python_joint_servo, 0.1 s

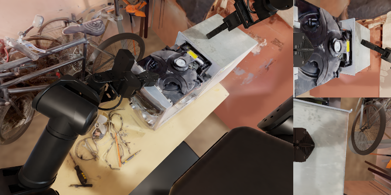R joints 4 -149 38 -112 -133 12 17, 423 -535 310, 46 0 -89, 1 -100 1, 0. L joints -67 27 -59 -110 54 53 -31, 393 -164 335, -2 -84 -54, -100 3 -2, 0. Camera 172 54 816, 33 -26 -91, -62 -78 0
right.servo_j([0.076, -2.598, 0.657, -1.954, -2.320, 0.212, 0.304])
right.gripper.move(0.000)
left.servo_j([-1.177, 0.479, -1.028, -1.924, 0.944, 0.933, -0.544])
left.gripper.move(0.000)

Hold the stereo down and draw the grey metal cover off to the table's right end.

right.servo_j([0.066, -2.631, 0.650, -1.934, -2.334, 0.271, 0.341])
left.servo_j([-1.175, 0.489, -1.042, -1.916, 0.943, 0.955, -0.542])
